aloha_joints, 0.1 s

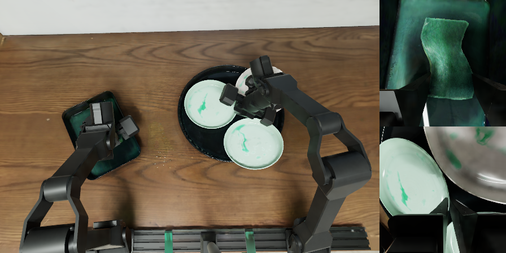R joints 13 119 80 -39 -18 35, 402 -102 29, 13 34 -93, -32 -87 -37, 1. L joints 6 91 41 -18 -12 -27, 309 318 24, 34 25 -91, 58 -82 -1, 54. Camera 64 39 798, 35 2 -94, 1 -100 -2
[0.105, 1.584, 0.712, -0.315, -0.212, -0.467, 0.63, 0.221, 2.073, 1.397, -0.677, -0.314, 0.610, 0.01]

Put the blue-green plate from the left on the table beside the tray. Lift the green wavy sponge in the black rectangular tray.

[0.105, 1.585, 0.713, -0.315, -0.212, -0.467, 0.15, 0.221, 2.073, 1.397, -0.677, -0.314, 0.609, 0.00]
